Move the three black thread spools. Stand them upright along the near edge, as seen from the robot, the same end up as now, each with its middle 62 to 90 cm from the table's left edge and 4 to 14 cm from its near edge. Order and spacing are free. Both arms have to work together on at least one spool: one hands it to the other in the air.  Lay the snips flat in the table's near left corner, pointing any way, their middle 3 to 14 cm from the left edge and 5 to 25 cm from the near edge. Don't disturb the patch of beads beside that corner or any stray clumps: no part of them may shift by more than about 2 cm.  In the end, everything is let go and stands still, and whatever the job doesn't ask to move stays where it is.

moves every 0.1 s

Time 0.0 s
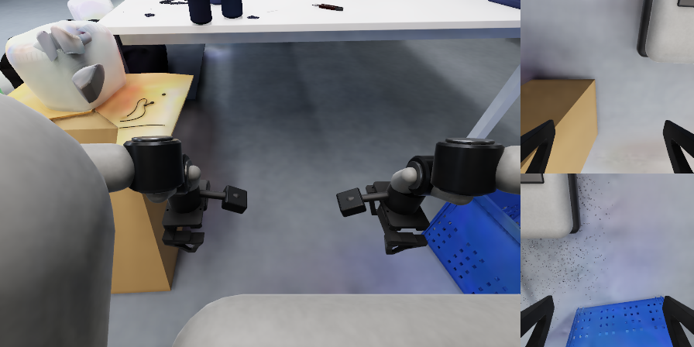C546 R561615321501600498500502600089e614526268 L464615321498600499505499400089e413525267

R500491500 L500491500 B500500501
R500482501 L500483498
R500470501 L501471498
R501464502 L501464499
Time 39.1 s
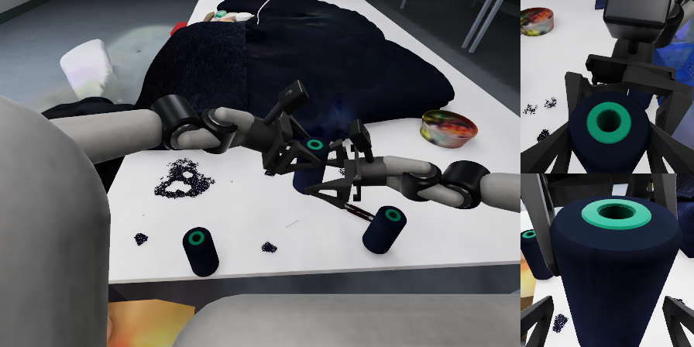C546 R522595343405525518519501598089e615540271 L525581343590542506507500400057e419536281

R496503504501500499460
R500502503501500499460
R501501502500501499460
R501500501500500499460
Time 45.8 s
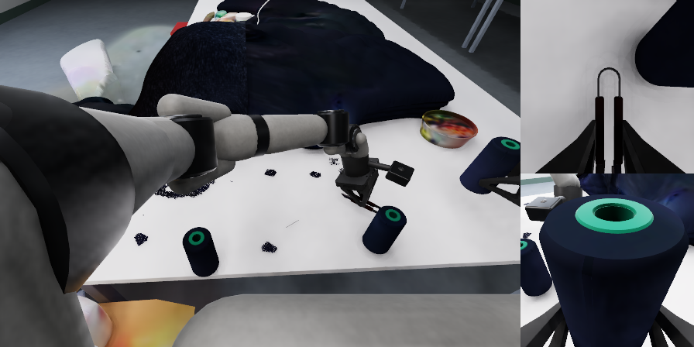C546 R613596345414526543545500589059e620534261 L561624346534591476442501419021e474548309

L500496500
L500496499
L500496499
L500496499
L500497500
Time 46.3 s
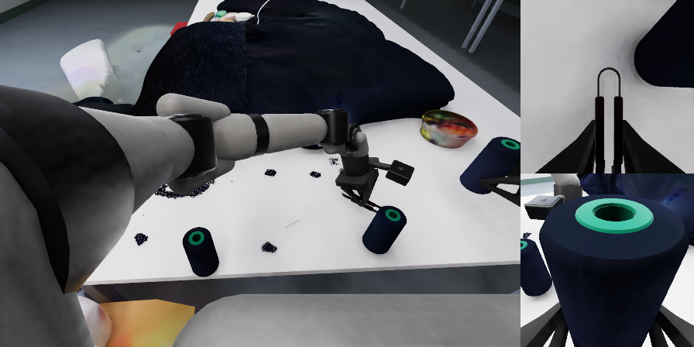C546 R613596345414526543545500589059e620534261 L561624346534591476442500419021e474548309

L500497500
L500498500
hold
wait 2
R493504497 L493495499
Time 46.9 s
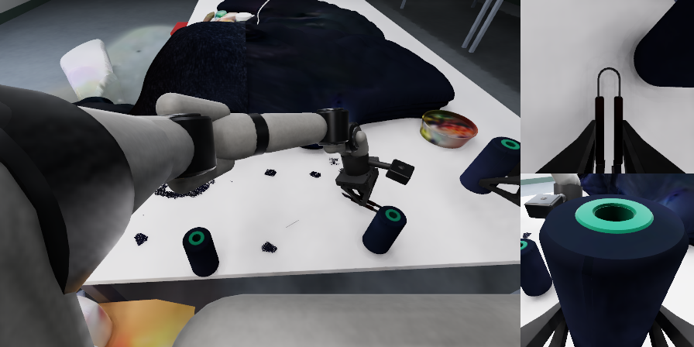C546 R613596345414526543544499590059e620534261 L561623346535590475442500419021e472547309

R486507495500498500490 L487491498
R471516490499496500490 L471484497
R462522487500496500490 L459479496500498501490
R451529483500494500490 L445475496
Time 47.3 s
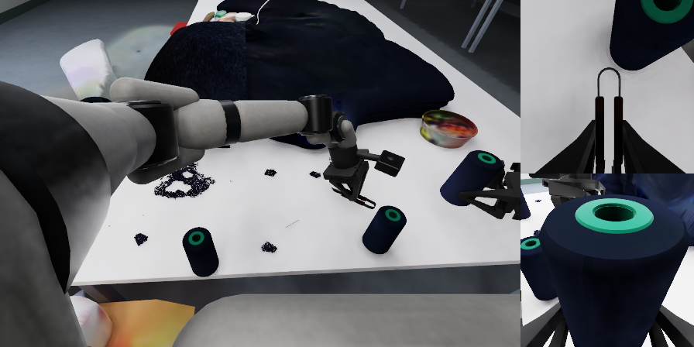C546 R601603340411526538539499592059e619535260 L550615344536590475442500418021e460541308

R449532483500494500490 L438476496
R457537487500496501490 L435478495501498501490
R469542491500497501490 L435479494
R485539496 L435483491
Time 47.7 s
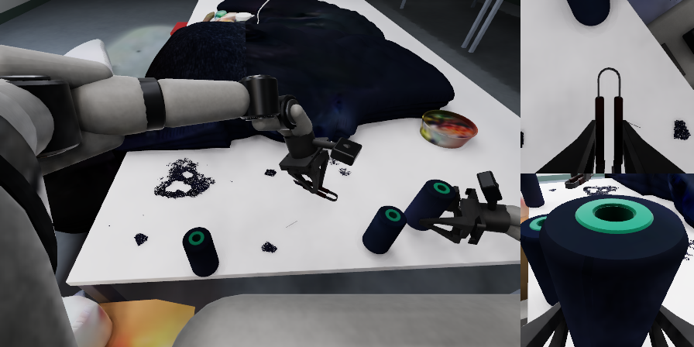C546 R586616335409526532533500594059e619542262 L529606342536590476444500417021e442532301

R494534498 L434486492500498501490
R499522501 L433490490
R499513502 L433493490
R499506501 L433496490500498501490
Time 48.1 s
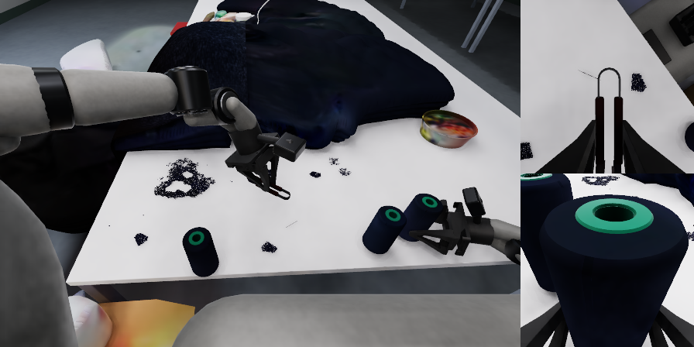C546 R585626335409525532534500594059e617551263 L500601338536591477446501416021e426522285

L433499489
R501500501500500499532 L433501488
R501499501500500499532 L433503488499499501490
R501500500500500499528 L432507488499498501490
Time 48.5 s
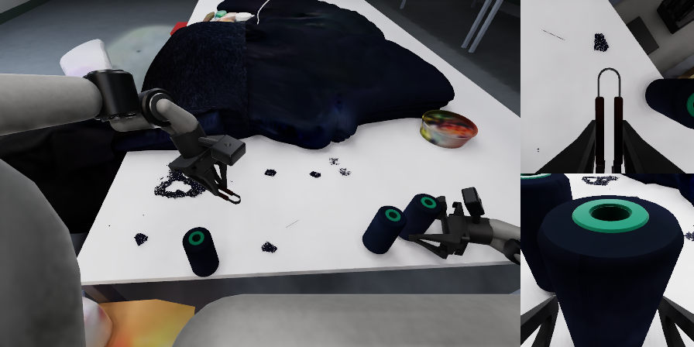C546 R585627335409526532533500594082e617552264 L478599334537590478446501416021e418517273

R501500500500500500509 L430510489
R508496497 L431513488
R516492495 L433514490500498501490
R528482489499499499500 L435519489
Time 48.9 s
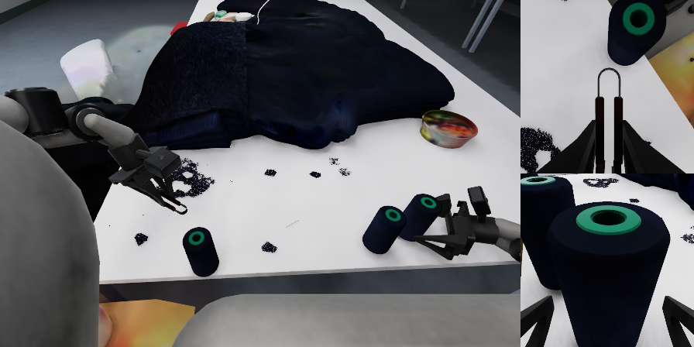C546 R588624334408525532533500595089e617549263 L448604330537590479448501414021e414517264

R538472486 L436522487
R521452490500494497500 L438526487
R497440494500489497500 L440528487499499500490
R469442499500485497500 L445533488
